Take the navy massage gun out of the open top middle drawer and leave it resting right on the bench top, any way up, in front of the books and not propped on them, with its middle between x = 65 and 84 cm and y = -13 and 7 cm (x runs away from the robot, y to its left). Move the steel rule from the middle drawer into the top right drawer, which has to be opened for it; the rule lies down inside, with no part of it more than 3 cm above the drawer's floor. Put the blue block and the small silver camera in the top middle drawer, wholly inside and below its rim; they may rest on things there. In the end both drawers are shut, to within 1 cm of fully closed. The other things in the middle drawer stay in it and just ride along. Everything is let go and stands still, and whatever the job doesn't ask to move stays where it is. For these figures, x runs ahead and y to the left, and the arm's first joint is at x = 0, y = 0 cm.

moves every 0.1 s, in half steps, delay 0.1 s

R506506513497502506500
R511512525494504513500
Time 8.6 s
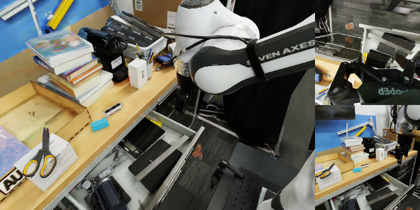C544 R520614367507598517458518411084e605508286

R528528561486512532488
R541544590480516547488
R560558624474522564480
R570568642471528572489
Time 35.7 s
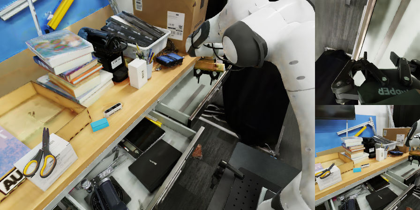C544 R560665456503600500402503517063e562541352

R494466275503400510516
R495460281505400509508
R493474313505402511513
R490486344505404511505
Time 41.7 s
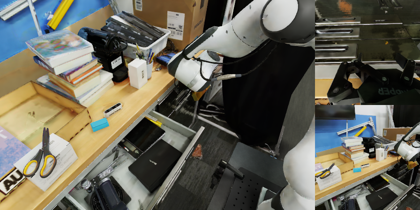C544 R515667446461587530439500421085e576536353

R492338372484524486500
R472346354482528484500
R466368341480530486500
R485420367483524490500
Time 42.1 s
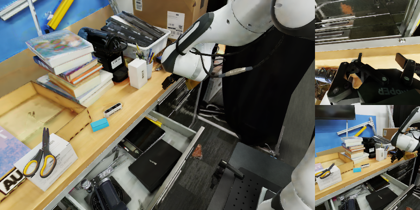C544 R506645437467589532432501427085e569523336

R477460364483522490500
R469490365484522488500
R446504360484522488500
R425508354487522490500
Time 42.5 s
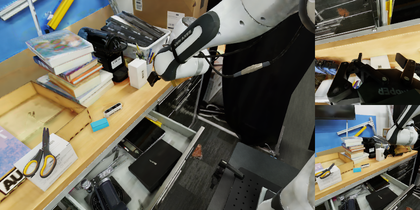C544 R490633420471590532424499435085e567516321

R417510353487522490500
R420510363488524487500
R422506375488524487500
R421504387490526487500
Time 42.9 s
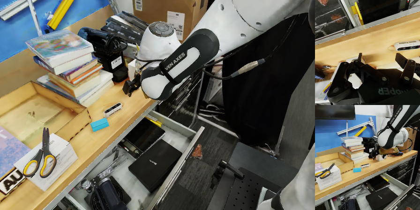C544 R468630398473592530419495442085e563515315

R421506397492526487500
R417512404496526484500
R419520413498524484500
R418524422498524482500
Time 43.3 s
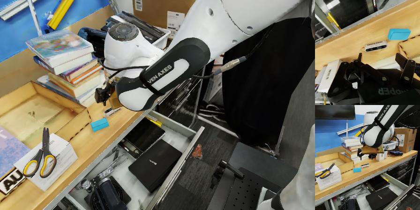C544 R448626379476593529414493450085e557517310

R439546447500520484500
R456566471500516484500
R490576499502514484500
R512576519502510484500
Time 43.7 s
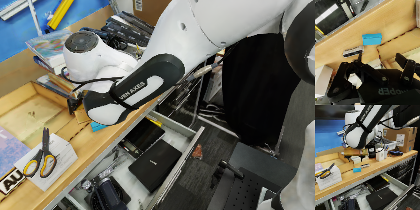C544 R433629368478593528411493455085e548521308

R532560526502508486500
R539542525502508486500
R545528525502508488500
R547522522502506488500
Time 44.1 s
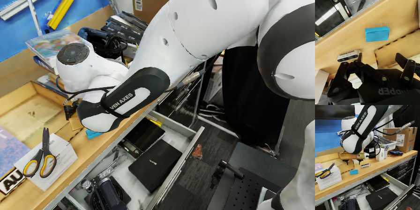C544 R431634368480594529410494456085e543525309

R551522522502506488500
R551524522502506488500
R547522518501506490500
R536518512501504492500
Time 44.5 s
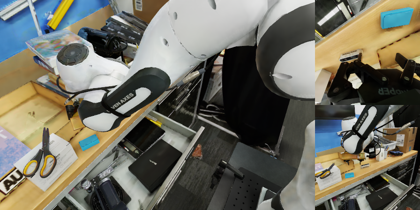C544 R434635371483594530409497458084e543525309

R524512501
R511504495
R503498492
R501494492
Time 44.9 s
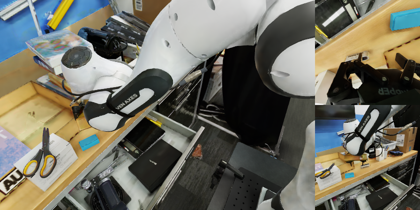C544 R437637372486594531409500459084e544525310

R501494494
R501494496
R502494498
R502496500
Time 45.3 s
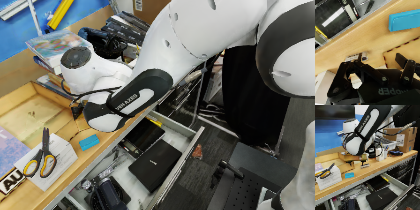C544 R437637371486594530409500459084e544525310

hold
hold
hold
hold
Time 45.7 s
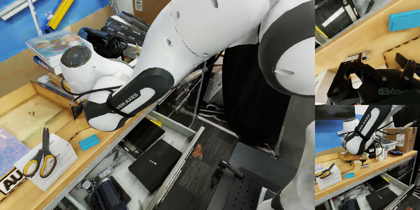C544 R437637371486594530409500459084e544524310

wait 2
R498500498500492500500
R497500494500484500500
R496500484498462498495
R493498477498442496495
R490496471498422496492
R490496465496412497500
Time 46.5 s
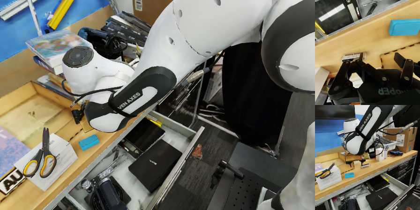C544 R436637368483595527421503439079e546523311

R489496461494406497492
R489498461493404495495
R489498461496404497492
R487498461496402497500
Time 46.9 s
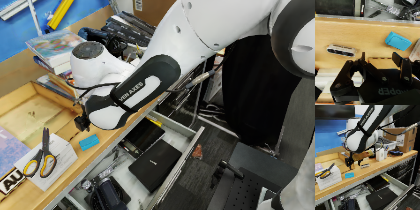C544 R435636362477596515458504409069e549522315

R489498461496402497492
R489500461495402495495
R487498463493404495492
R483496464493404495500
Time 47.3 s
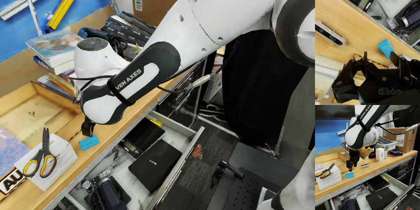C544 R435636356477597504500504400061e551522318

R476498469491412495493
R472502473492420497500
R467510480492436499500
R466518484490448501500
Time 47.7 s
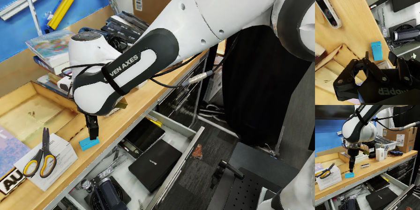C544 R436635350484599493547502412054e551523321

R465534490490466503500
R465548494490480503500
R468556500492490503500
R470560504493496505500
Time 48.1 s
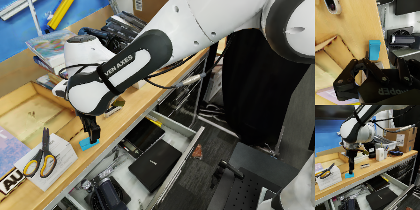C544 R435638348486599490558500419054e549525323

R471554508495498505500
R469548510497498506500
R469532512497498506500
R473528509499498506500
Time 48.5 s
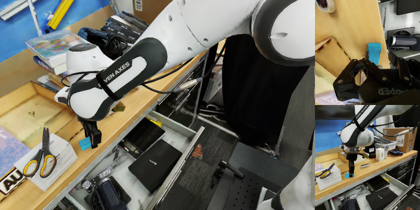C544 R435643347487598488559498419054e547527325

R473528509499498506500
R475528509499500506500
R475528509499500506460
R475528509499498506460
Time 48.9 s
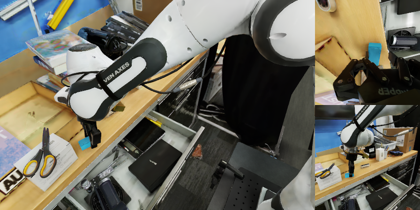C544 R434643348486598488559499419051e547528325

R481528506497498504460
R484522504496500502460
R487504506498500502468
R494502501498500500468
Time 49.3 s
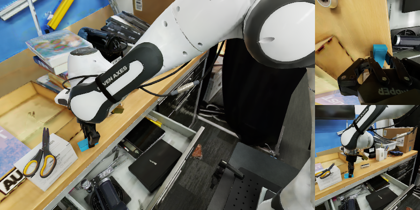C544 R432646348485598488560499420032e545530326

R498498500498500500468
hold
hold
hold
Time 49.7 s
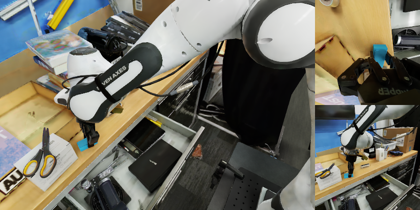C544 R431646349484598488560499420032e545530327

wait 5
R502484498
R504470498
R510444501500504500490
R519420504500508500490
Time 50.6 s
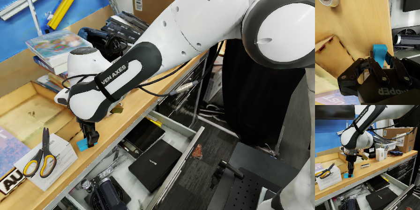C544 R431646348484598487559498419032e546529326

R554420526502528500490
R590430543502546500490
R635448566504566498490
R669464578504582498490
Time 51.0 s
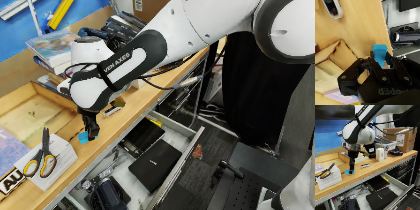C544 R437639354482598487546497411032e551525324

R686472584506590497490
R692472583506594499490
R693470579506596499490
R689470577506598501490
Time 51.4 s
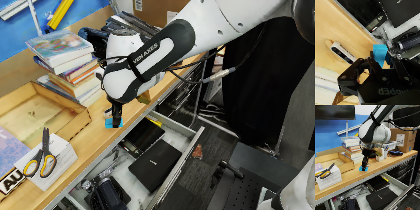C544 R461639370481598496504496400032e562517320

R680470570506594501490
R672472567506590501490
R639500551506574501490
R610526539506560501490
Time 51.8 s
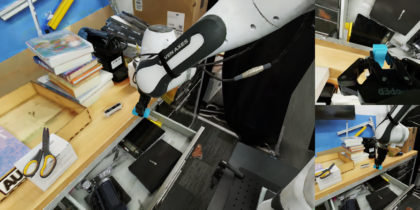C544 R482639381482598503465497406032e570513316

R567578520506538501490
R535618508506522501490
R509640505506512499490
R495650509504508500490
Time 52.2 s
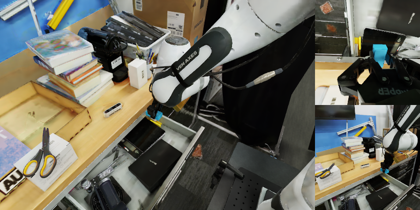C544 R492650385482598508448497414032e570514319

R485628512504504500490
R480602515
R476566517504502501490
R478540515506504503490
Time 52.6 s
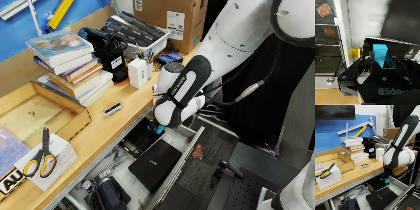C544 R493673385484598507447497415032e560523331

R481522512506504503490
R487514510506502501490
R489502507
R491494505
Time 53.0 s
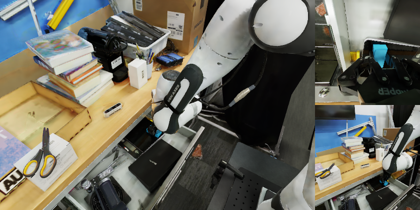C544 R491678387483598508447498415032e556527334

R492492503
R494492503
R494492503504504501520
R494492503504504501520
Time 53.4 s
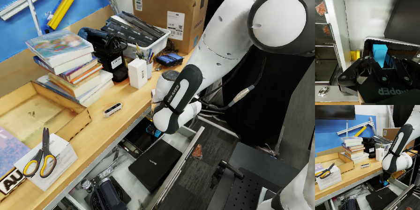C544 R491678387483598508447498415032e556528334

R494492503502502502520
R496492500502502502514
R498492500502502502505
R500494500
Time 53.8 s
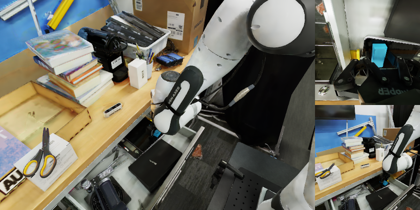C544 R490678387483598510446499416052e555528334

R502494500
R504496498
R504496498
R504496498
R504496498
R504496498
R504496498
R504496498
R504496498
R502496498
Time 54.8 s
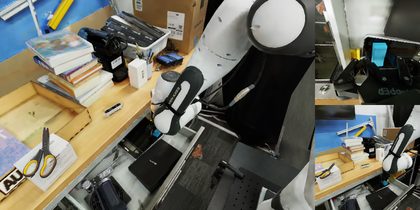C544 R490677387482598510446499416052e555528334

hold
hold
hold
hold
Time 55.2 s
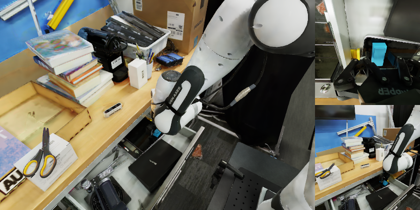C544 R490677387482598510446499416052e556527333

hold
R500488500
R500474500
R500434500498498498500
R500398498498496498500
R493356495497478494500
R489328493499462492500
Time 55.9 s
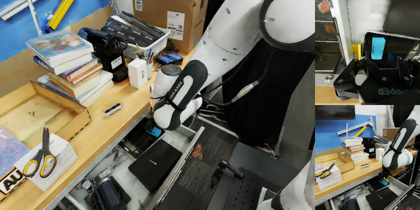C544 R489666388482598511448500415052e561522328

R481322494499442490500
R471326498499430488500
R446362501496420486500
R422396504496414486500
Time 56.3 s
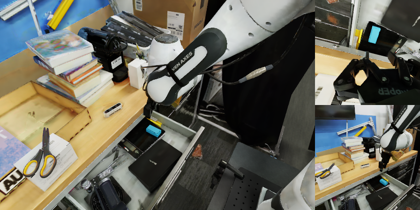C544 R486640387486599508477505403052e569514319

R396440505494410487505
R378474509494408487505
R367498517494406485505
R358512522494406485500
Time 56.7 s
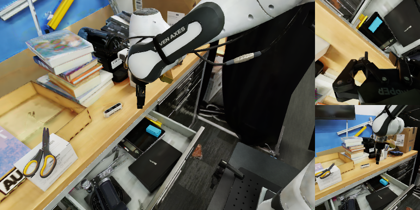C544 R473629386492600504521506402057e566516320

R358518524494410485500
R360516526494414487500
R376526526495428489500
R390534526495440491500
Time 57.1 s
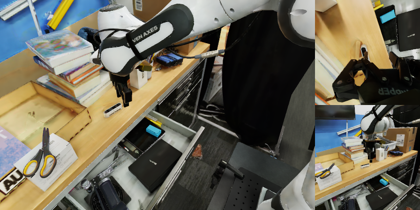C544 R456630387499600502560503420058e556524328

R420542524493458495500
R442544521494474497500
R464534519494484499500
R476522515494490499500
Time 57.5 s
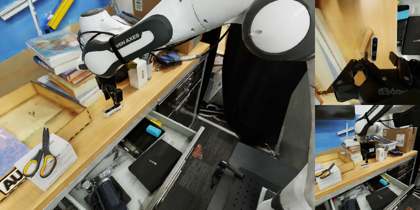C544 R448635389501600502571501430058e549531333

R481512510494494501500
R485506508494494501500
R487506506496494500500
R486508504496494499500
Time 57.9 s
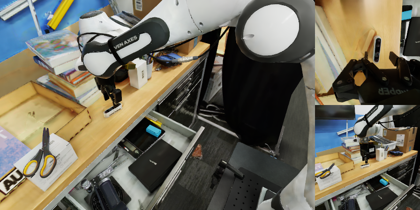C544 R447635390501600502572500431058e548533335

R488508503
R490508503
R494506503
hold
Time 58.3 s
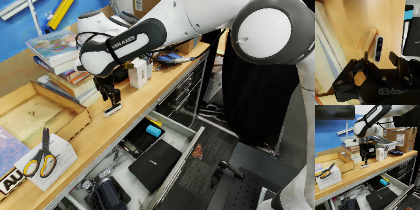C544 R445636390502600500574499432058e547535336

hold
R502496500
R504496500
R504496500
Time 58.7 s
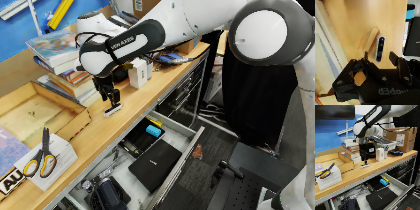C544 R445636390502600500574499433058e546536336

R506498499
R506498499
R504498500
R504498498
R504498498
R504498498
R504498498
R504498498
R507508493500504500500
R511518491500506500500
R511530489500508500500
R509536491500510502500
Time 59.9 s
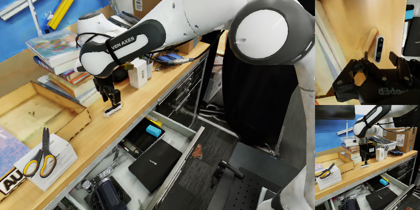C544 R446637389503600499574498432058e547536336

R503540496500508504500
R498542500502508504500
R496540502502506504500
R493538505502506504500
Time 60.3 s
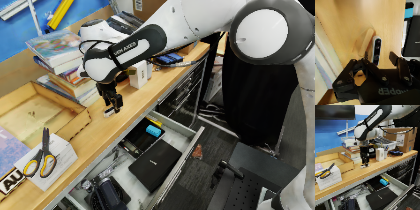C544 R448643388503600498572497431058e547536336

R491530507502506504500
R489522507502506504500
R487516510502504504500
R487514510502504504500
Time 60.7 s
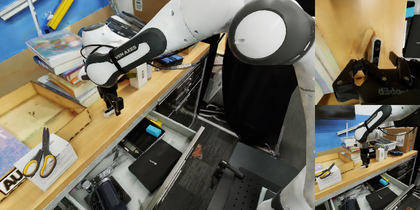C544 R448645387503600498572496431058e547536337

R487514510502504504460
R487514510502504504460
R489512507502504504460
R493510505502504502460
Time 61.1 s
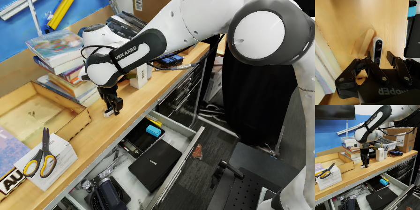C544 R447645388502600499572498430041e547536337

R494504503502502502464
R496500500502500500474
R498498498502500500478
R498498498500500500479
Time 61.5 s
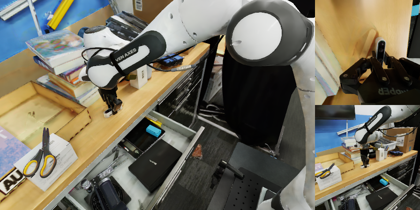C544 R447646389501600499571499430022e546537337

R500498498500500500479
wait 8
R502484498
R502468498
R509444495500506500490
